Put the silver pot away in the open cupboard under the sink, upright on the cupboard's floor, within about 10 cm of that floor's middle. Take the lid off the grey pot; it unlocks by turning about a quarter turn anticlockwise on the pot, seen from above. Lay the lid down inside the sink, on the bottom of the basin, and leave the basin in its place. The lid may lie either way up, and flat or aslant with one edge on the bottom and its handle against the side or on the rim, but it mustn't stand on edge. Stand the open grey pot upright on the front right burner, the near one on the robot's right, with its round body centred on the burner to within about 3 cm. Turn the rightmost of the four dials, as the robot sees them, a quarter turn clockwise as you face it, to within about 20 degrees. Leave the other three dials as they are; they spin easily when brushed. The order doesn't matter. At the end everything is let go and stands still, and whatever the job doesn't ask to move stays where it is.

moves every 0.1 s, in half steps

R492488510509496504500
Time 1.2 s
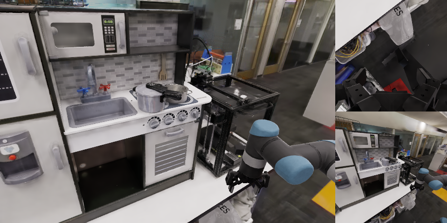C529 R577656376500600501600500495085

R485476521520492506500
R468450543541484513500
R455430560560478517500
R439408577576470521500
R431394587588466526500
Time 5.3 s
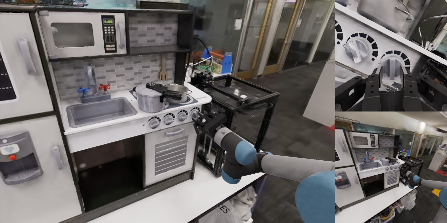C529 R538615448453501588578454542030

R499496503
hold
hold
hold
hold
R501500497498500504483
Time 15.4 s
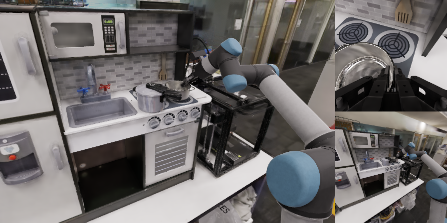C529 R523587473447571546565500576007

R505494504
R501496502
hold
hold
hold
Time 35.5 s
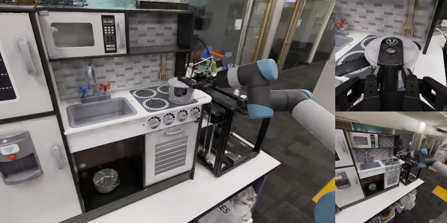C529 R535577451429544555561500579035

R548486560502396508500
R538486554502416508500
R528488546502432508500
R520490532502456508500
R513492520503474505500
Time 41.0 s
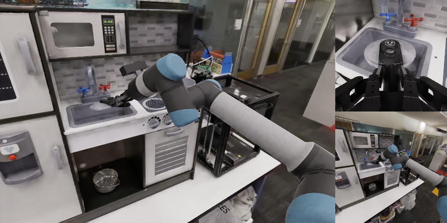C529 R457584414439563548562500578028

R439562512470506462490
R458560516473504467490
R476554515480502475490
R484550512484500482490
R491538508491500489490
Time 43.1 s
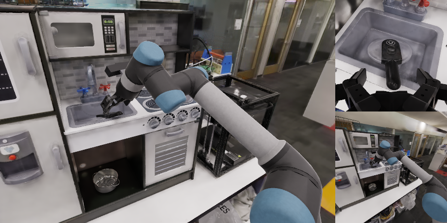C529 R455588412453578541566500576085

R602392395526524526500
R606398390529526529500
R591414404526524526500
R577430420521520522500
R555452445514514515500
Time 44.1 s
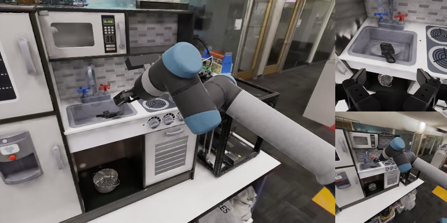C529 R472572395449562560576500565085

R504494495
R502496496
hold
hold
hold
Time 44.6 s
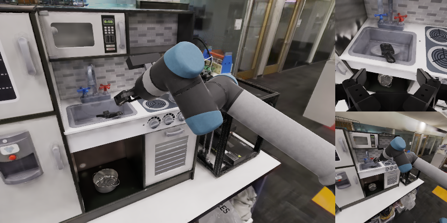C529 R472571394449562560577500564085

hold
hold
hold
hold
hold
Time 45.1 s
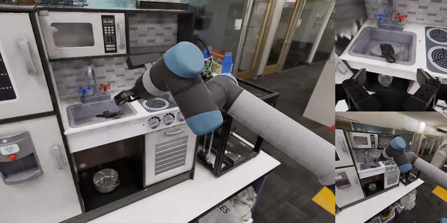C529 R472571394449562560577500564085

hold
hold
hold
hold
hold
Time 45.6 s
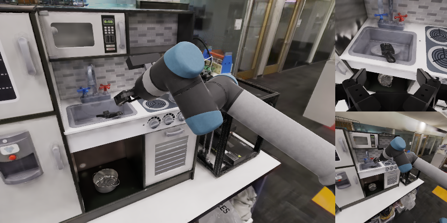C529 R472571394449562560576500564085

done
